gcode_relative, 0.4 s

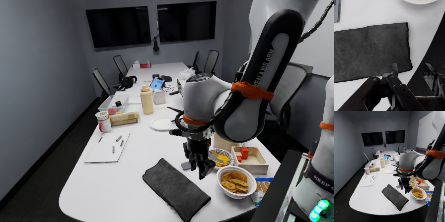R 320 174 177, 2 -2 -100, -97 25 -2, 44. Camera 65 522 624, 68 -60 -43, -69 -72 -8

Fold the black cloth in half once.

G91 G1 X2.3 Y6.4 Z-65.2 A0.9 B0.5 C5.6 S43.6
